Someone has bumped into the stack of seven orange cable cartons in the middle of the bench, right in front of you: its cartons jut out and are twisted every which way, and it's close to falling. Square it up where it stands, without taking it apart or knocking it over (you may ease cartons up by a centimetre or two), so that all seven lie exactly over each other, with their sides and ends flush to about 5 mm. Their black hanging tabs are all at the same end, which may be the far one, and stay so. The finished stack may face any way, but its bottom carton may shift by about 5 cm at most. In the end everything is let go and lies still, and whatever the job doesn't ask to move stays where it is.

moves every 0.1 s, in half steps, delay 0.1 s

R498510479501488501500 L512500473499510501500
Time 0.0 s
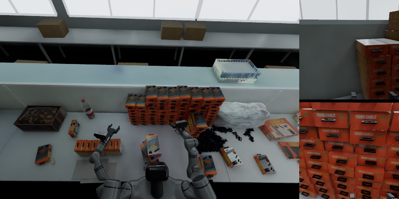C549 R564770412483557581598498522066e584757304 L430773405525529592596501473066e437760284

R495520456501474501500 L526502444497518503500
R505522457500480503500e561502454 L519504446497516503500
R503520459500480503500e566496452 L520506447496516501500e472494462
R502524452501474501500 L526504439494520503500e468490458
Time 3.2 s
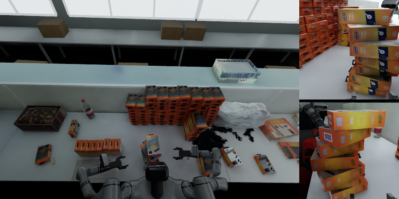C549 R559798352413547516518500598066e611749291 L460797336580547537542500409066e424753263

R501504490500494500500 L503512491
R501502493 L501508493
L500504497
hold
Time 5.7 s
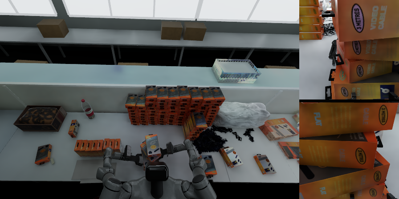C549 R521826360420560497496500600067e586750317 L495825347586551502503500400066e435753304

R463466504500498508500 L527472501501494487500
R463466509499498507500 L527472504502488483500
R466468506499498507500 L528474502502490483500
R468472511499500507500 L530474506501490482500
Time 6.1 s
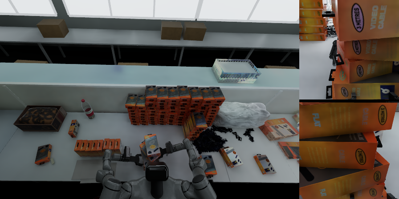C549 R520825361421562496496500600067e586750317 L495825347587548507508500400066e435755300

R468474513499500504500 L530474509502486480500
R468474513500500503500 L530472512502484480500
R466474512500498503500 L530472512502484480500
R469476506497498506500 L530472509504490482500
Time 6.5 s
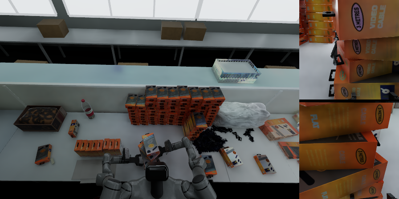C549 R520824365424565497496500600067e585749318 L495825348589543517519499402066e436756297

R467476499497498509500 L528472508504496487500
R469476495499498510500 L527472507503500489500
R467476494499498510500 L527472507503500489500
R467476494497498511500 L526472505501500490500
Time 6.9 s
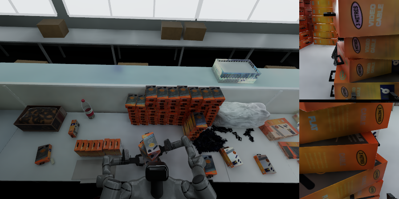C549 R520824365425566497496500600067e585748320 L495825348589541519521499402066e436757296

R467476491497500511500 L526472505503502491500
R466474492497500511500 L526474505504502490500
R467474491497498511500 L524476504504502490500
R464474491497498511500 L523474505503502491500
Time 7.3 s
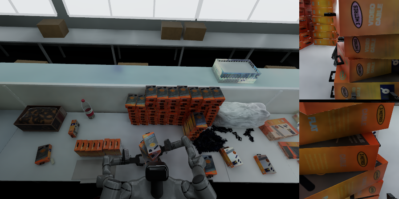C549 R520825365425566497496500600067e585748320 L496825348589541519521500402066e436757295

R465474494497498511500 L523474505503500491500
R466474492497498511500 L523474505503500491500
R464474491496500513500 L524476504501500490500
R466474492496500513500 L523476505501502490500
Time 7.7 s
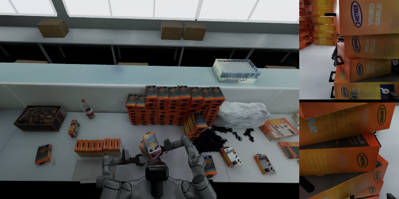C549 R520825365425567497496500600067e585748320 L496825348589541519521500402066e436757295

R466474492496500513500 L523476505503502491500
R463472492497498511500 L521474507503502491500
R463472492497498511500 L523474505503500491500
R465470494499498513500 L523474505503500491500
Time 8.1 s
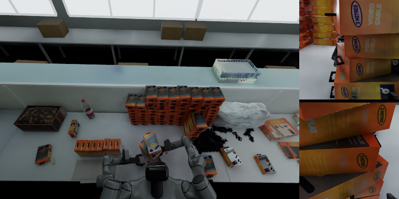C549 R520825365426567497496500600067e585748320 L496824348589542519521500402066e436757295

R465472494499500513500 L523476505504500490500
R464472491496500513500 L523478505501500490500
R464474491496498513500 L523478505501502490500
R464474491497498511500 L523476505503502491500
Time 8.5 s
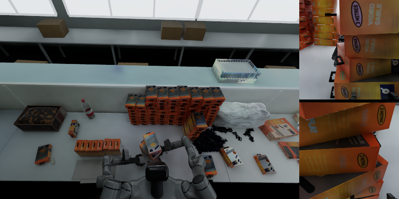C549 R520825365426567497496500600066e585748320 L496825348589541519521499402066e436757295

R462470494497500511500 L521474507503502491500
R464472491496500513500 L521476504503502491500
R464474491496498513500 L521476504503502491500
R463472492497498514500 L521476504503502491500
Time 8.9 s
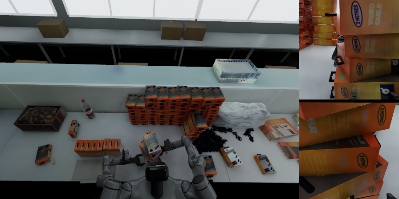C549 R520825365426567497496500600066e585748320 L496825348589541519521499402066e436757296

R463470492497498514500 L523476505503500491500
R463470492496500513500 L521476507503500491500
R463470492497500511500 L521476504503500491500
R464472491497498511500 L521476504503502491500
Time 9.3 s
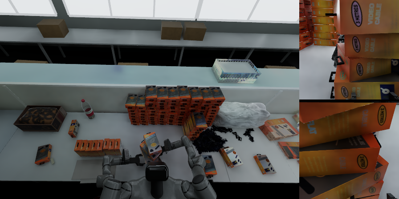C549 R520825366426567497496500600066e585747320 L496824348589541519521500402066e436757295

R466474489496498513500 L523478502503502491500
R464474491496498513500 L523476505503502491500
R463472492497500514500 L523476505503502491500
R463470492499500513500 L523476505503500491500
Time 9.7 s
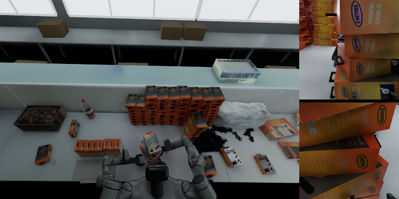C549 R520825366425567497496500600066e585747320 L496824348589541519521500402066e436757295

R463470492497500511500 L521476507503500491500
R462472494496498513500 L521478507501500493500
R462472497497498514500 L521478509503502491500
R469484498497498509500 L519488510501500493500
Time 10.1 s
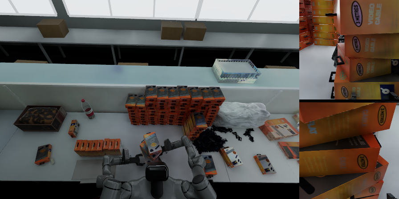C549 R520825366426567497496500600066e585747320 L496825348589541519521500402066e436757296

R479494499499500504500 L514498508501500496500
R494498506500502500500 L502500507501500499500
R512504511501504499500 L489504506500498503500
R526490511501502499500 L480476498501486501500
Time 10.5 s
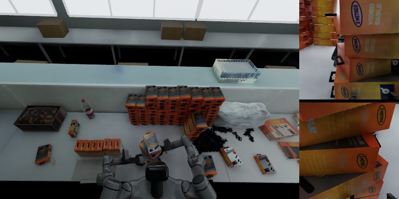C549 R521825367426567497496500600067e585746322 L495824350589541521523500403066e436758292

R536476509500498500500 L476448485503476497500
R527484504 L485470475500484497500
R514472505499498504500 L505476483497484497500
R507454504500496508500 L520458491500478497500e525508405
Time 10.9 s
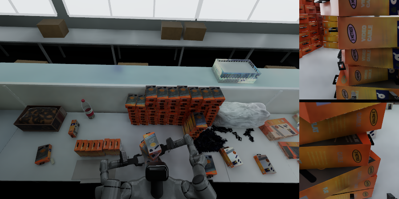C549 R526821367425566495494501600067e587744323 L493816347586540531534500406066e439761277

R497450509502496510500 L532474489501474496500e536504402
R487458504500496508500 L531494497501470496500
R479476493499496507500 L530498504500482497500
R474488486497496509500 L526494508501494496500
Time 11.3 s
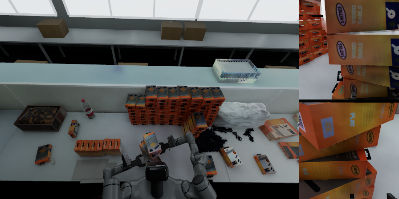C549 R524813368422562493491500600067e588743324 L500813346581537545548500412066e445762264

R473486479497496509500 L520480511503500494500e479494496
R470478479497496509500 L523470508503502494500e467492494
R468476478496496510500 L514470508503510494500
R467474479495496511500 L509468511504516493500
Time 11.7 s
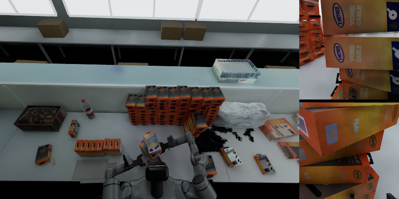C549 R523812367422562493491500600066e588743323 L500813347582538544547500412066e441761265

R464474482496496513500 L506470517504524493500
R463476484496498513500 L505472518504524493500e446488576
R463476487499498513500 L506472520504522493500e455484570
R466478489497498511500 L510472513504514493500
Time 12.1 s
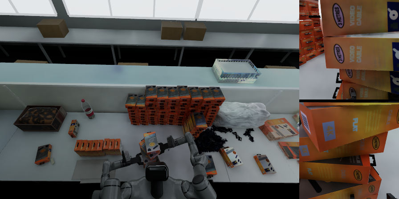C549 R522812366421560492490500600066e588744323 L497812349587538531534500406066e433759275

R467478491497498511500 L513472512504512493500
R466478489497498511500 L512472514503514491500
R464478491499500513500 L510472515503518491500
R466478492499500513500 L510472515504518493500
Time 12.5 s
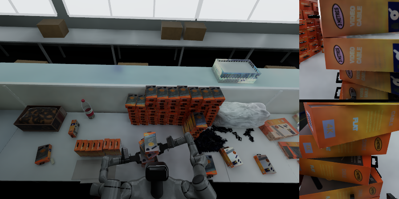C549 R520812365420560492490500599066e588745322 L496813351590538523525499403066e430757285

R469478495497500511500 L516472512504512493500
R470476496499500510500 L519472510503506491500
R472476498499500510500 L520472505503502491500
R472478495499498510500 L521472504503502491500
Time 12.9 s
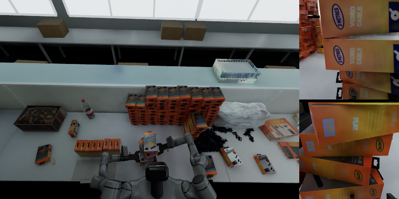C549 R520811365420559492491500600066e587745322 L495813352590539519521500402066e429755291

R473480493499498510500 L520474502504502490500
R472478495499498510500 L520474502504502490500
R474478495499500510500 L521472504503502491500
R474478495499500510500 L521472504503502491500
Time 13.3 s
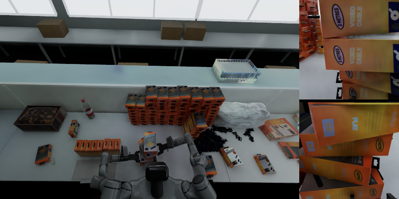C549 R520811365420559492490500600066e587745322 L495812352590538519521500402066e429755291

R474480495499500510500 L521474504503502491500
R474480495499498510500 L521474504503502491500
R474480495497498509500 L521474504503502491500
R473478496497500509500 L521474504503502491500
